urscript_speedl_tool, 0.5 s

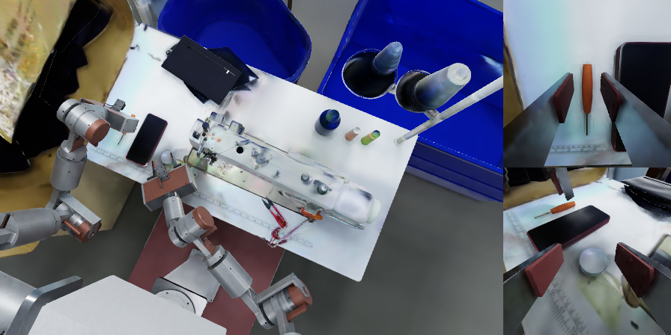R -286 1086 165, -31 57 76, 91 -5 41, 57. L -418 1097 312, 10 97 22, 91 0 -41, 29. Camera 1141, 0 99 13, 100 0 0

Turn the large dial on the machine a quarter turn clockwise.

speedl(in_tool([-0.075, 0.100, -0.124, -0.23, 0.04, -0.13]), a=5) # right
rq_move(86) # right
speedl(in_tool([0.069, 0.001, -0.023, 0.00, 0.00, 0.00]), a=5) # left
rq_move(164) # left
